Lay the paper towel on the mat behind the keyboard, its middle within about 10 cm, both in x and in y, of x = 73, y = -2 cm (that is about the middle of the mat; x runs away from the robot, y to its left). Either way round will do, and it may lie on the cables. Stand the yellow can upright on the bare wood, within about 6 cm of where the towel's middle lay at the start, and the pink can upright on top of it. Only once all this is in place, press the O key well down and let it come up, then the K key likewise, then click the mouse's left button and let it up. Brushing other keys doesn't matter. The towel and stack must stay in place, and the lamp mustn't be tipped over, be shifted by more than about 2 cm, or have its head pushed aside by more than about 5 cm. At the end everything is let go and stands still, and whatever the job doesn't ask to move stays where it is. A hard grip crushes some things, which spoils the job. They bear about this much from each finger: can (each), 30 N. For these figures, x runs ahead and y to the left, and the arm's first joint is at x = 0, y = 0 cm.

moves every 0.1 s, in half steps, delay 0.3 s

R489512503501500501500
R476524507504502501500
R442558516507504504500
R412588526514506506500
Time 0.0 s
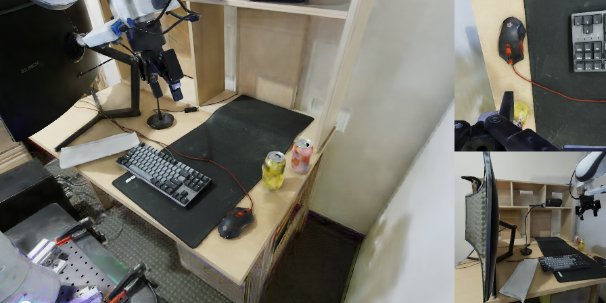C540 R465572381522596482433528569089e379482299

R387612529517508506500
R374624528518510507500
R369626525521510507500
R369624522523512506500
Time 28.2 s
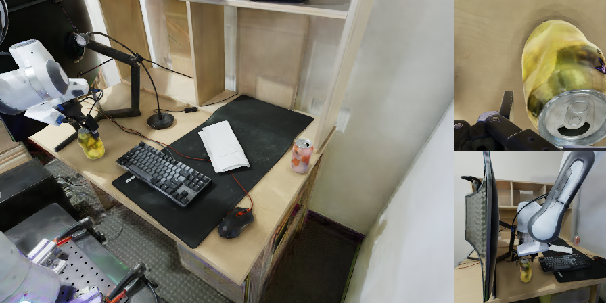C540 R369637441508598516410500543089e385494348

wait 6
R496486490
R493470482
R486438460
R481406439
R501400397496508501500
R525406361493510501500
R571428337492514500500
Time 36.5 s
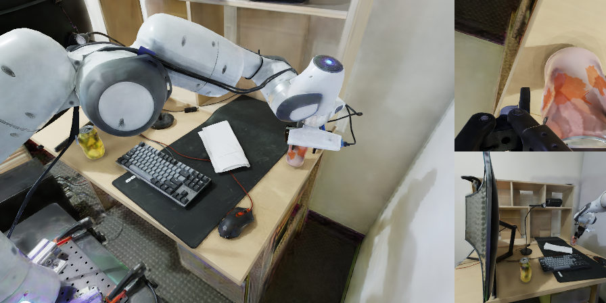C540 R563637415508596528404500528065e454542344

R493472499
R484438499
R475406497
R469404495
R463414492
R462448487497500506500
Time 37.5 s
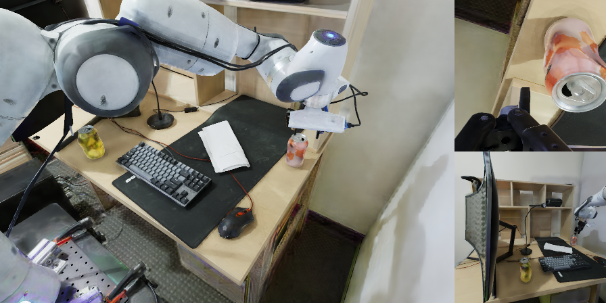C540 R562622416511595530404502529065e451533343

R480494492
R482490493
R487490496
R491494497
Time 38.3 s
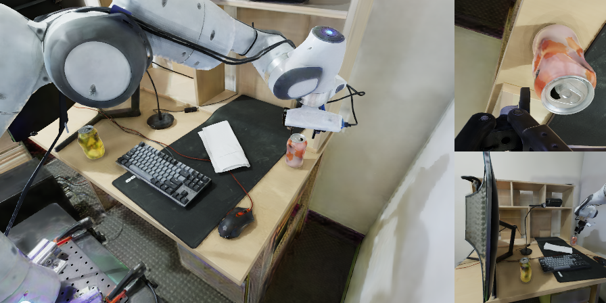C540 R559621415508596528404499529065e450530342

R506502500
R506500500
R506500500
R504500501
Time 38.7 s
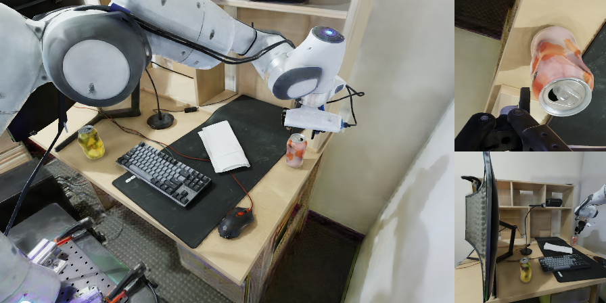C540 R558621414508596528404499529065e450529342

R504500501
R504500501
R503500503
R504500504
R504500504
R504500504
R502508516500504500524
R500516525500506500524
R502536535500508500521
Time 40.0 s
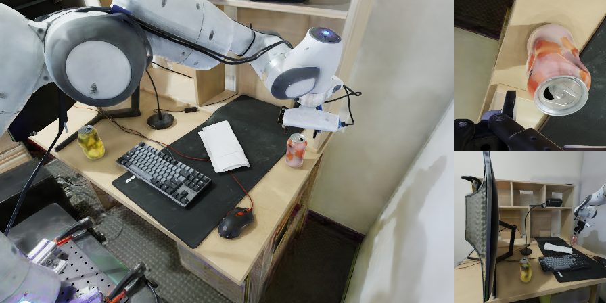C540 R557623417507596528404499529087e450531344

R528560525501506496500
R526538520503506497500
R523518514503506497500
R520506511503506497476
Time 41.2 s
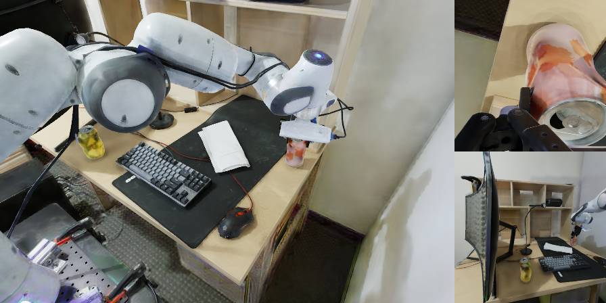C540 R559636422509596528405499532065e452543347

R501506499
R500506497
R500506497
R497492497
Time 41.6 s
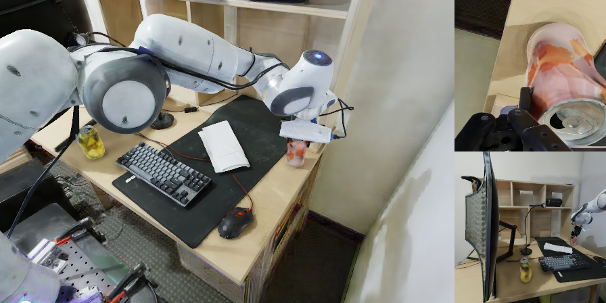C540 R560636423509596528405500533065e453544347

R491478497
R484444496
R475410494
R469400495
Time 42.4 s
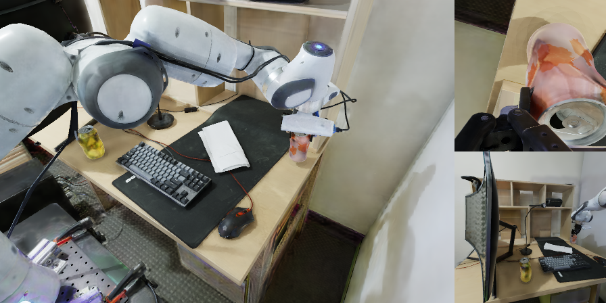C540 R561629423512595529406502533065e452540347

R462480487497498509500
R466480489496498507500
R467476490496498507500
R472474492497498506500
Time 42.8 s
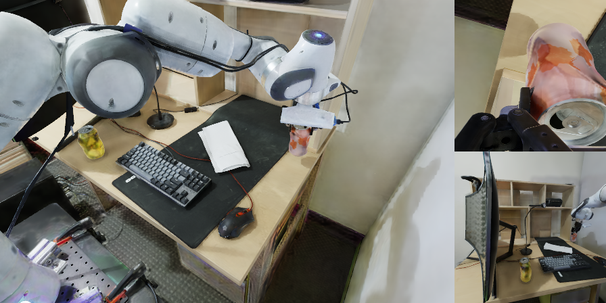C540 R560624424513595529406502533065e451536346

R477478492
R486488492
R493498493
R500504497
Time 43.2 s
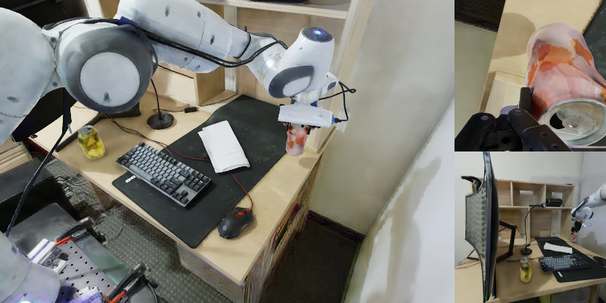C540 R557623423510595528405501532065e450533346

R504506499
R507506501
R509502503
R509502506
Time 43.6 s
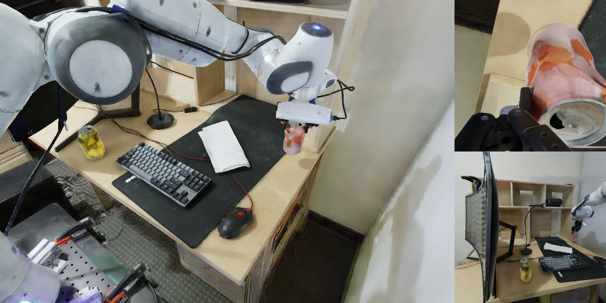C540 R555621422509596528405499532065e448530345

R509502506
R507502507
R509502506
R509502506
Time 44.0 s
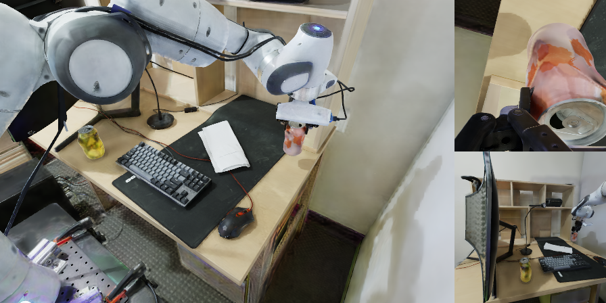C540 R555621422509596527405500532065e448530345

R492500503
R472498500
R422492493501504499500
R375484484
R327474473501506501500
R296464462501508504500
R279460450501508504500
R269464443501510504500
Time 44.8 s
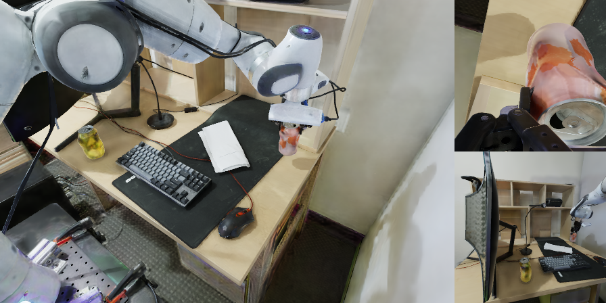C540 R549622423511596527405501532065e444524345

R266468438500510503500
R269468440501510501500
R273466442503508500500
R279464445501508499500
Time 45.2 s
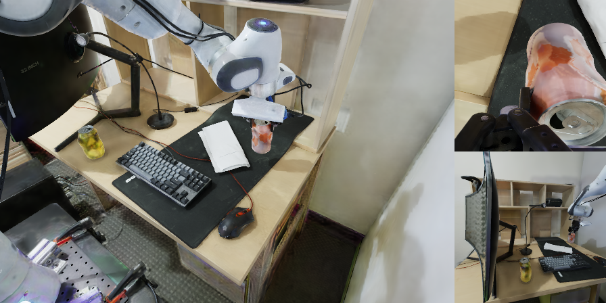C540 R527619422510596527406500534065e432508343

R285464445501506499500
R289462446501506496500
R292462446501506496500
R295464446501506496500
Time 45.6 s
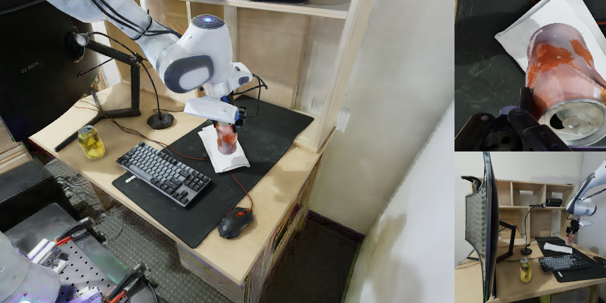C540 R494615417509596526408498539065e413492333

R299464447503506494500
R305464447503506494500
R307464447504506493500
R310464447503506491500
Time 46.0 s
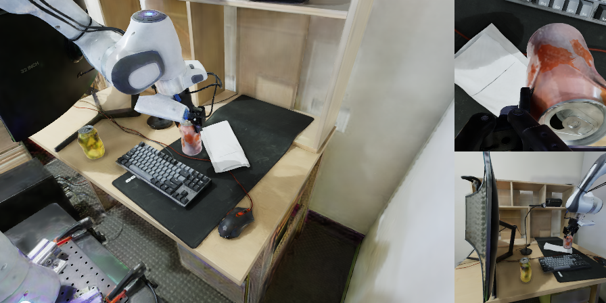C540 R464612413509596525409498541065e399485321

R313464447503506491500
R317466446503506491500
R320466443501508493500
R324468442500508494500
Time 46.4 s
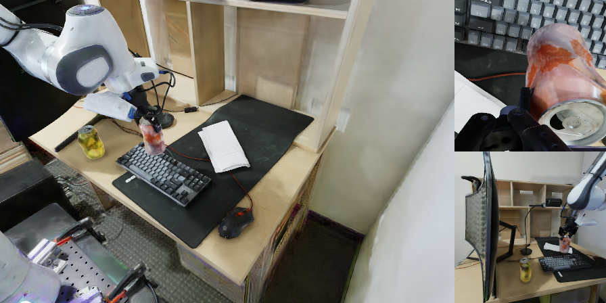C540 R435608410509596526410497543065e385482307

R327468456500508494500
R329470468500508494500
R342476507501506496500
R352482539501506496500
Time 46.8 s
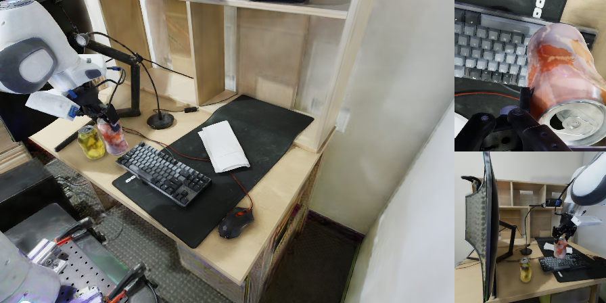C540 R410605406511596526411498545065e374483294

R380492587500502497500
R400500626
R436510656494498500500
R459520673493496501500
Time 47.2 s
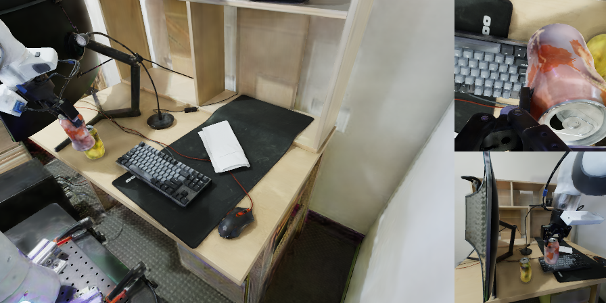C540 R381600408513595528411499546065e367486286

R475522650493496507500
R479522620494498509500
R483516574496498507500
R485510538
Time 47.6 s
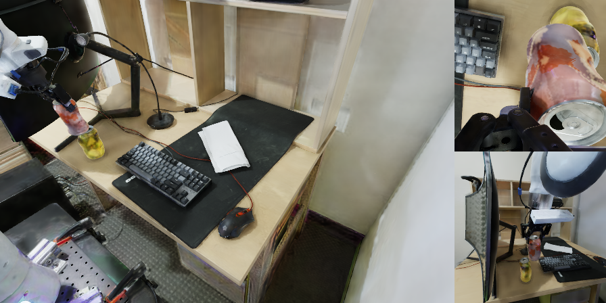C540 R371599427516594528410502544065e369484303

R486504514
R490498501
R494496497
R499498496
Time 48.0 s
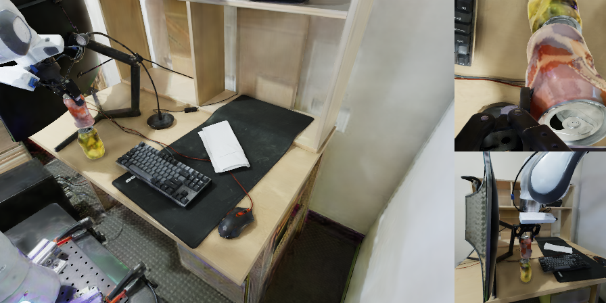C540 R370601439511596527410498543065e378483319

R501498496
R503498497
R504498499
R504496499
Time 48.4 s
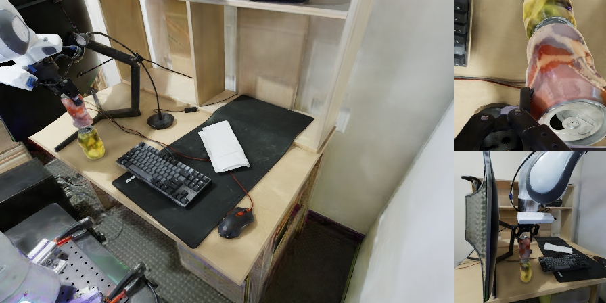C540 R368601440511596527410499543065e379484320

R504498499
R501498499
hold
hold
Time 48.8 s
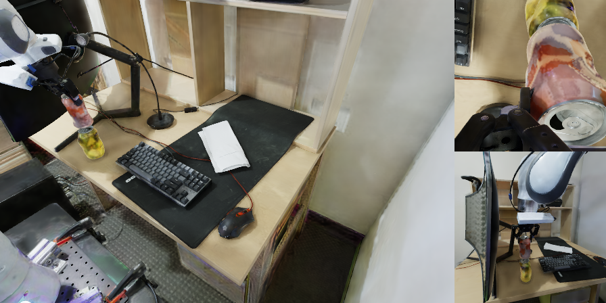C540 R368602440512596526410500543065e379484320

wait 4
R497514497
R494528497
R494538497
R492544500
R493536501500500506500
R493526501501500507500
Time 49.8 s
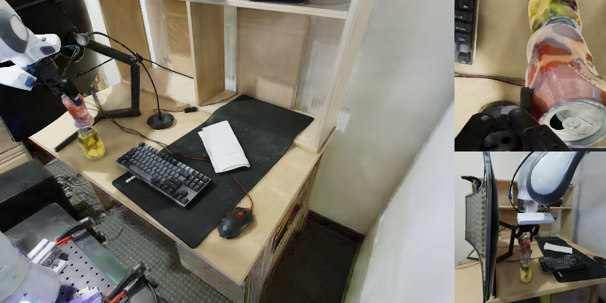C540 R369602439515595527410502544065e379484320

R486516506503498508524
R480510511504498507524
R480510511504498507522
R482510510504498507513
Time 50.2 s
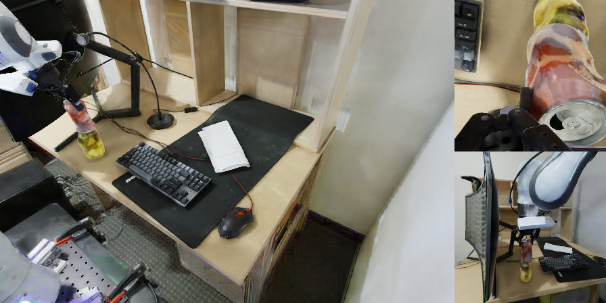C540 R369606438516596525410503544065e380484322

R486510511503498508500
R486510511503498508500
R487510510503498508500
R487510510503498508500
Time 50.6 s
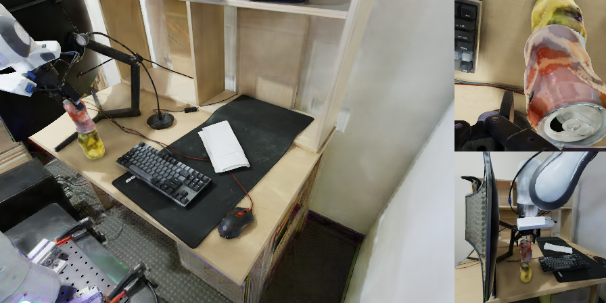C540 R369606438516595525410503544089e380484322

R490508510501500507500
R494508506
R497504503
hold
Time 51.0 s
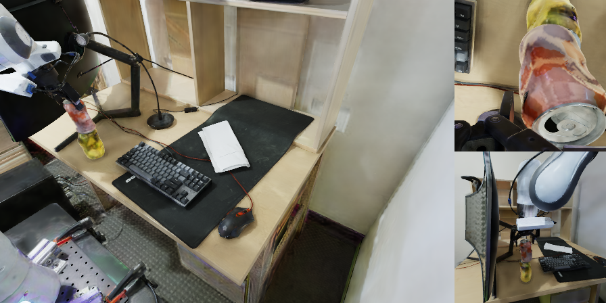C540 R367606438514596526410501544089e381484323

hold
R501496501
R501496501
R501496501
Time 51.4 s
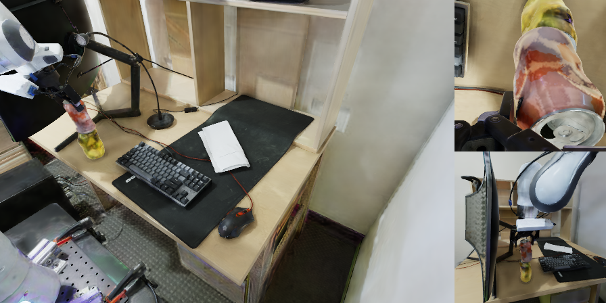C540 R367607439512596526410499544089e382484324

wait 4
R497490486
R493482473
R483460444
R478444414
R498454388500498492500
R525466375501502490500
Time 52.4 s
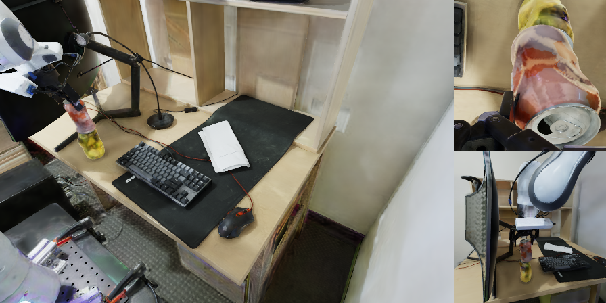C540 R366606439510596526411498545089e381484322

R567504370499506490500
R600538368496508496500
R624562375492510500500
R631572388490510504500
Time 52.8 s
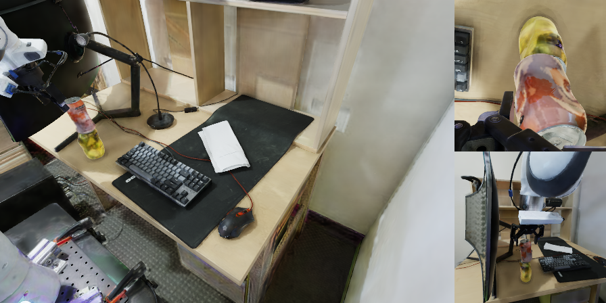C540 R363601427510596525411497546089e371483308

R635574406489510509460
R635574417486510511460
R640572436483508514460
R644574448482508516460
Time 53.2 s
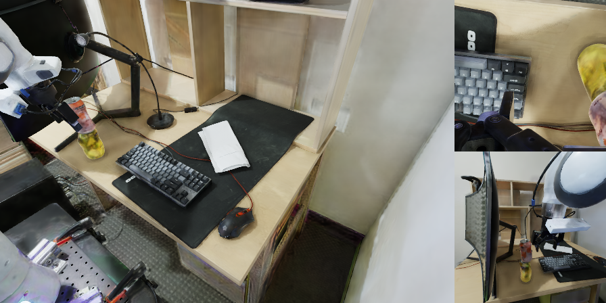C540 R381610410513597519415501552088e368484298

R648576469476508521460
R650580485472506526460
R650584510463504531460
R646588529455502537461
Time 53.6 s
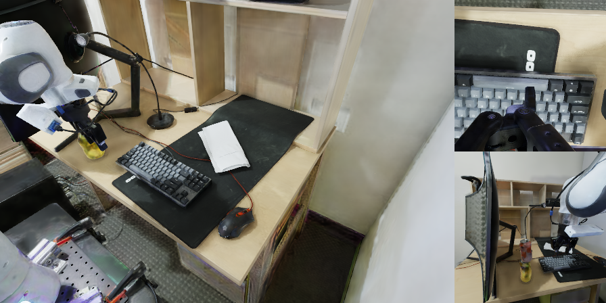C540 R403619399508599510419501558053e375483303

R637588549451500541471
R629590563449498543481
R601580560458496537490
R572568552468494530500
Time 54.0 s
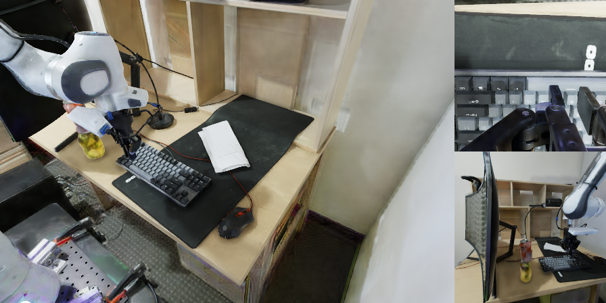C540 R423626397499600496421501562020e389483318

R540548534479494521500
R516528518487494513500
R503510506492494509500
R499500496494494506500
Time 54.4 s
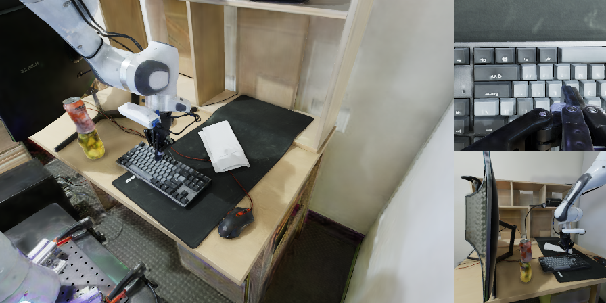C540 R441637405481595475422501563000e413495339

R497498492496494504500
R496500490496494504500
R496502493497494503500
R499502496
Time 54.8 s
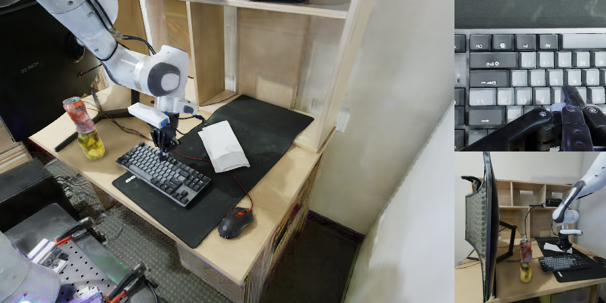C540 R443639407478594473422500563000e418499343

hold
hold
hold
hold
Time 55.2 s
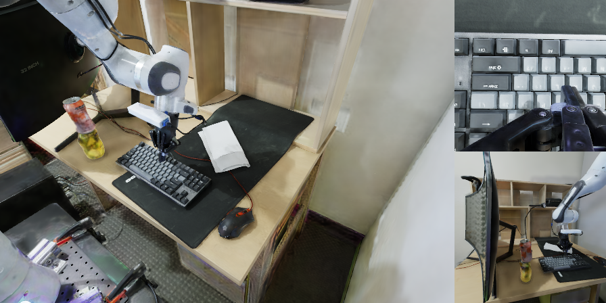C540 R443639406477593471421500561000e418499343

hold
hold
hold
hold
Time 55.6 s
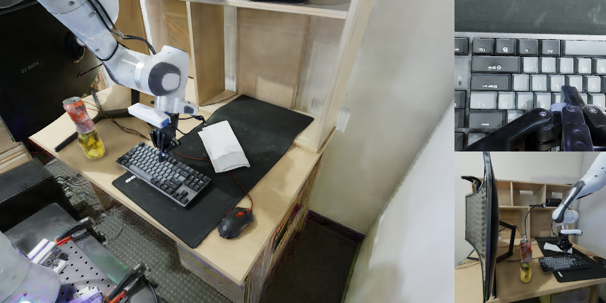C540 R442639406477593471420499561000e418499344

R499514501
R500528503
R500540506
R501550510
R504550513
R506546514
R504540513
R504534513
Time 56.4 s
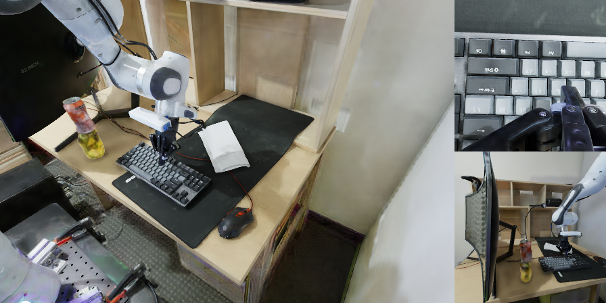C540 R442643406476592469420500560000e419501346

R504528513
R506522511
R504516510
R504512510504502496500
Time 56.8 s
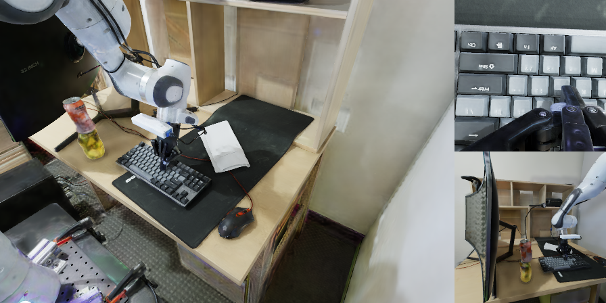C540 R442649406476592468420499559000e421504348

R504512510504502496500
R504512510504502496500
R504486510504502496500
R504462510504502496500
R486458503
R465456493
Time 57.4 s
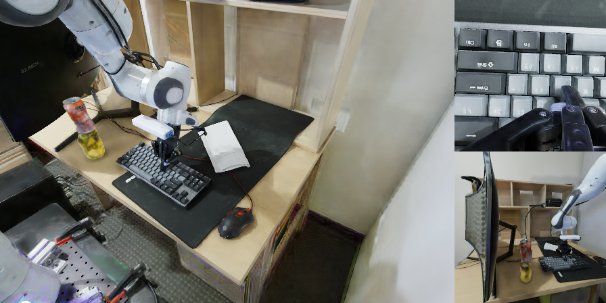C540 R442650406476592468419499559000e422505349

R453468485
R449482478
R459494479
R472504483
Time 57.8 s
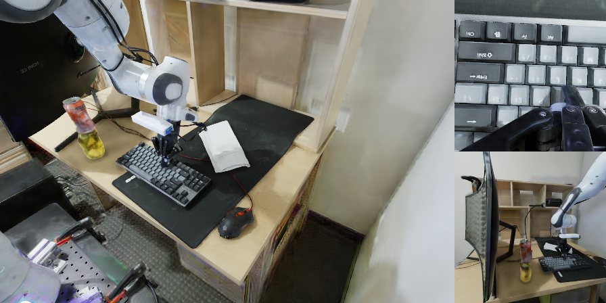C540 R442647408478593470419500559000e421504348

R480510489501506501500
R484512490501506501500
R487516493503506500500
R489520494
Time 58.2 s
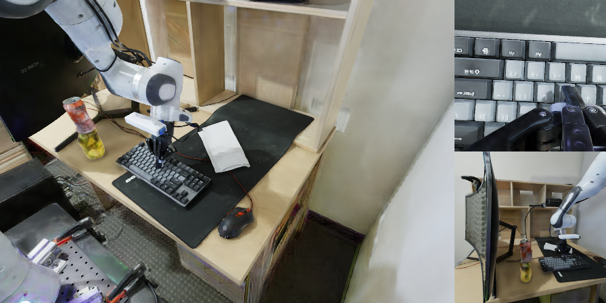C540 R438648407478592469419501558000e419503348

R489518494
R490516493
R493512493
R493512493
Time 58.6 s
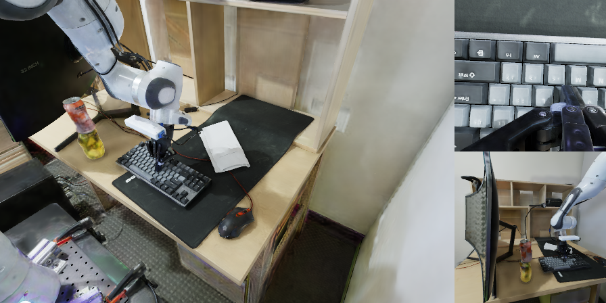C540 R437650406478593469419500559000e419503348

R491512494
R491512494
R493490493
R493468493
R499452490
R506438486
R532420467500506503500
R558406447499506504500
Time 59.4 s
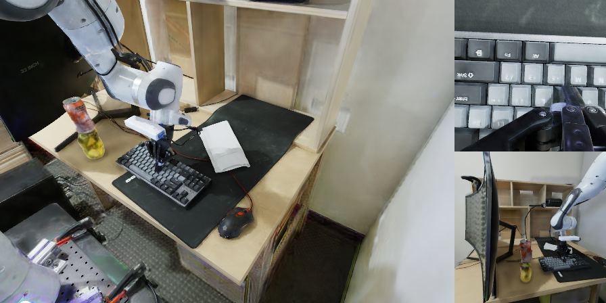C540 R437650407478593470419500559000e419503348

R596426423497510506500
R621450409497512509500
R634474402496514510500
R638490403496514510500
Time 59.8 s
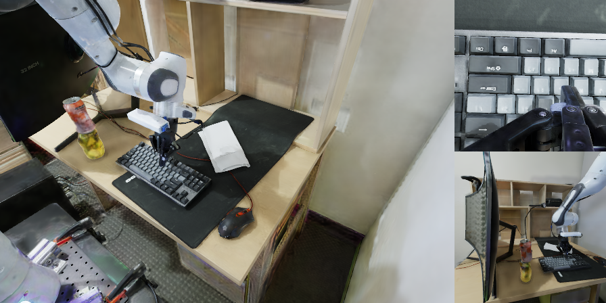C540 R444642404479593470420502560000e419500344

R638498409496514510500
R640504413496514510500
R641506417496512510500
R642508419496512510500
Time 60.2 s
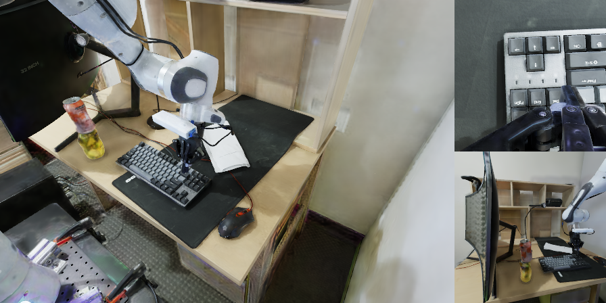C540 R467638390476593471425502567000e423499339

R641508423496512510500
R637508427497512511500
R607506446497508511500
R578504461499506510500
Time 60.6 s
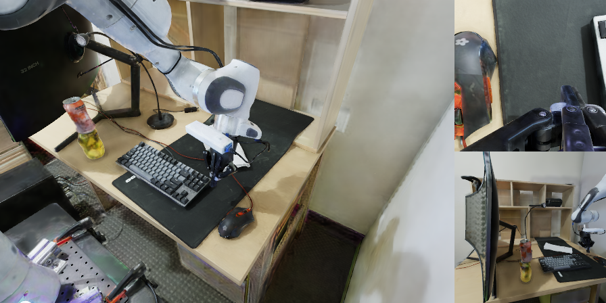C540 R489639376473592472431502572000e432504336

R540502486499502510500
R513498499499500507500
R499494504499498507500
R492492503500498506500
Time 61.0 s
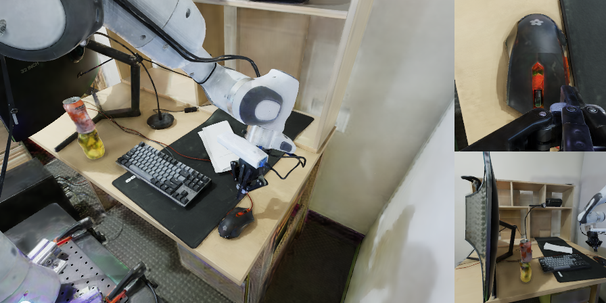C540 R507641366469591472435502576000e441511335

R490490501500498506500
R490490499500498506500
R492490500
R493494501
